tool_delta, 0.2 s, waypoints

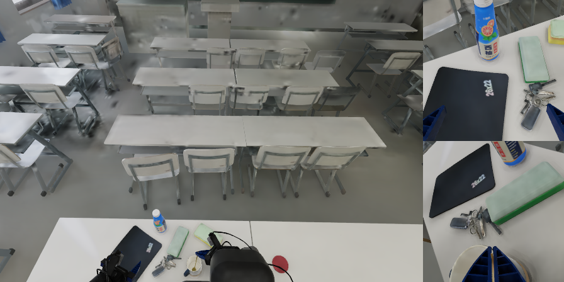R -47 1232 366, -82 52 23, 51 50 70, 2. L -361 1116 306, 31 60 74, 92 0 -38, 102. Camera 1361, 1 72 69, 100 -2 0

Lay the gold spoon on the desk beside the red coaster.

R539489475500500499498
